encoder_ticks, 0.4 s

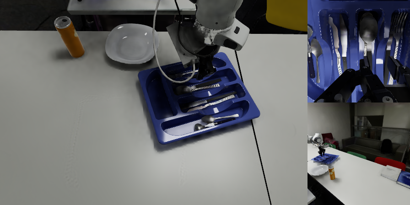R joints 20 27 3 -115 -1 142 -83, 563 234 100, 0 1 -100, -96 -28 0, 36. Camera 946 89 627, -46 0 -89, 0 100 0
2270,2351,2083,744,2033,3666,1105,36

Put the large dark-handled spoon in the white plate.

2269,2362,2086,760,2023,3658,1124,37
